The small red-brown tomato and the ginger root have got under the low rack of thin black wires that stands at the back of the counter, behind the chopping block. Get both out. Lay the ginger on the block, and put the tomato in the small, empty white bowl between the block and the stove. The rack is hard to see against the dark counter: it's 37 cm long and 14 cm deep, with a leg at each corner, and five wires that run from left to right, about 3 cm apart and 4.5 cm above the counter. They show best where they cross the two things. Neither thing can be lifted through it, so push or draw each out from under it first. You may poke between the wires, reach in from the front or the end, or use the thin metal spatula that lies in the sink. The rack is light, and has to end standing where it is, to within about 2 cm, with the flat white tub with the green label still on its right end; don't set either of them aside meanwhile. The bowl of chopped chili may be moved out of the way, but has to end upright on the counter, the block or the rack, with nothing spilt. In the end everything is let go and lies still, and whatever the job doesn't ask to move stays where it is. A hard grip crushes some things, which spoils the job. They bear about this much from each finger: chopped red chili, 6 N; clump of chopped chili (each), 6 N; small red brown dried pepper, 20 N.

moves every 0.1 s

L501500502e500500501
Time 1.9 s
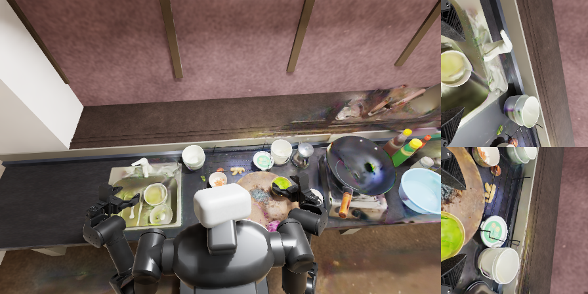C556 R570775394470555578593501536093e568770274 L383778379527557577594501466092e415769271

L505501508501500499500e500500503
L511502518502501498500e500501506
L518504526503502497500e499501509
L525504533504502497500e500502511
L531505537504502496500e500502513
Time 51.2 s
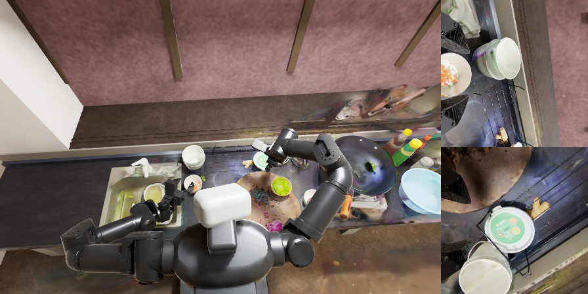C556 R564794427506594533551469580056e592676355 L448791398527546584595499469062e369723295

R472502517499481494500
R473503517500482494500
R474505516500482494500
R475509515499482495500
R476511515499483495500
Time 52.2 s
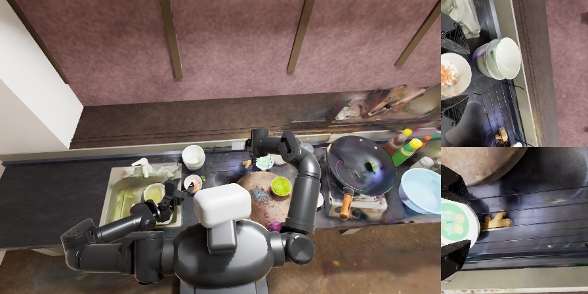C556 R539805442501597525501475597056e569686367 L448791398527546584595499469062e369723295

R483522507495493501500
R489520507497496500500
R493518507498497499500
R492517504497496500500
R495514504498497500500e496521501
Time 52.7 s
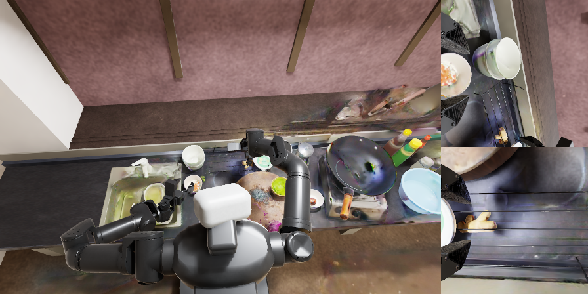C556 R534813445499598520493480598056e561697369 L448791398527546584595499469062e369723295

R498512503e499518500
R496511500
R499508501
R499507501
R498506500
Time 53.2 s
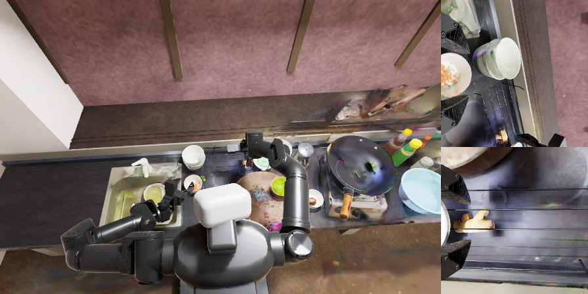C556 R534817446499598519493481598056e561702369 L448791398527546584595499469062e369723295

R499506500
R498506501
R499505500e503510499
R498503500e504508499
R497502499
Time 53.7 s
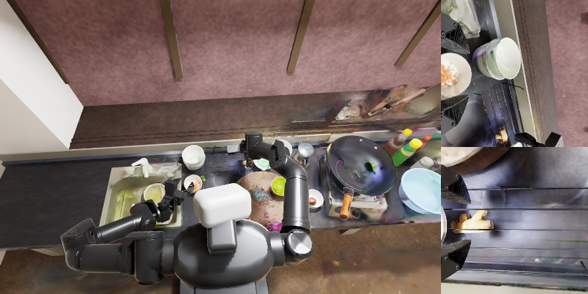C556 R533820446499598519493481598056e561706369 L448791398527546584595499469062e369723295

hold
hold
hold
R500510502
R500518503
R499516500
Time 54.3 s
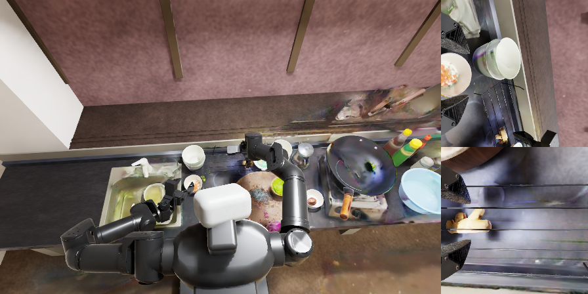C556 R534824447499598519493481598056e559710368 L448791398527546584595499469062e369723295

R499513501
R499512503
R499513501
R499511501
R498508501e497515496
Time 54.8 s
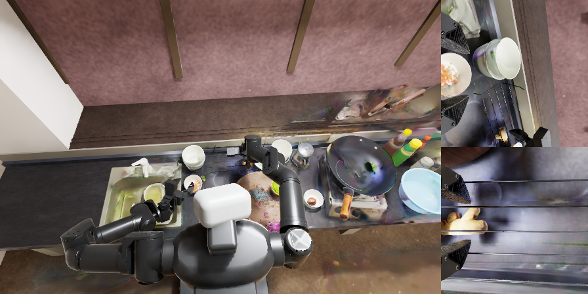C556 R533829448499598519492481598056e555717367 L448791398527546584595499469062e369723295

R499507501e499513497
R497507500
R500506501
R498506500
R499506500
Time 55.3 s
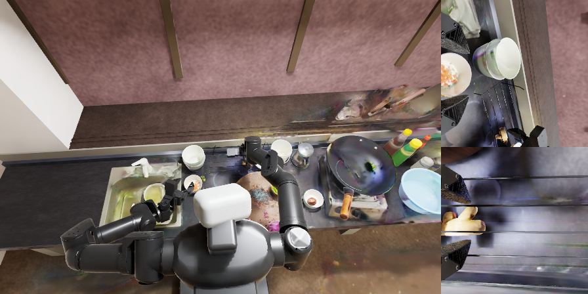C556 R533832449499598519493481598056e554721366 L448791398527546584595499469062e369723295

R498503500
R499502499
R499501499
R499501499
R499501499
R499501499
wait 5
R500502500
R500504500
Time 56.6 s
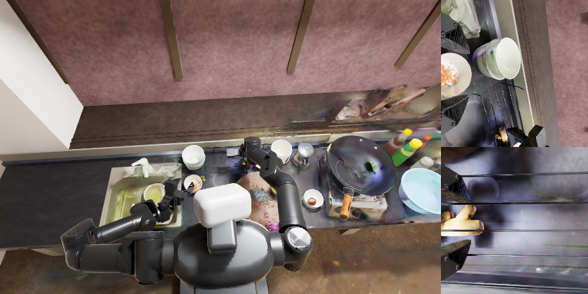C556 R533833449499598519493481598056e553723366 L448791398528546584595499469062e369723295

R500504500
R500502500
R500502499
R501502498500500500495
R501502498500500500495
